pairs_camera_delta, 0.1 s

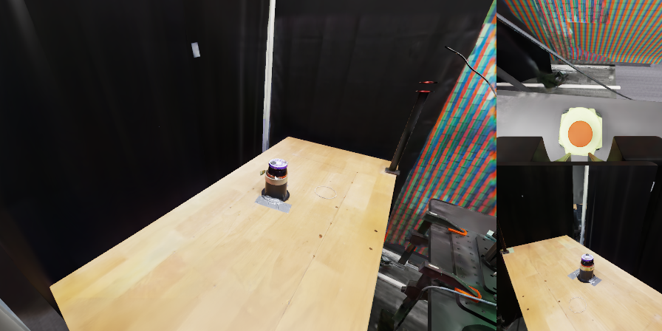R 832 111 508, 33 42 85, 84 29 -47, 20. Camera 467, 1 -87 -49

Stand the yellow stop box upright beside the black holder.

position x=-6 y=+7 z=+2 rotation rx=+0.0 ry=-0.1 rz=+0.5 grip=+1
